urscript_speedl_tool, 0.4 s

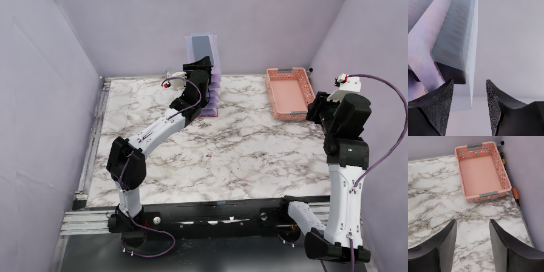R 384 588 448, 14 30 94, 99 0 -15, 43. L 11 604 649, -7 5 100, 0 -100 5, 42. Camera 959, 1 87 49, 100 -1 0

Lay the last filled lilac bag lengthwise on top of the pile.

speedl(in_tool([0.000, 0.000, 0.000, 0.00, 0.00, 0.00]), a=5) # right
rq_move(129) # right
speedl(in_tool([-0.003, 0.000, -0.002, 0.00, 0.00, 0.00]), a=5) # left
rq_move(126) # left
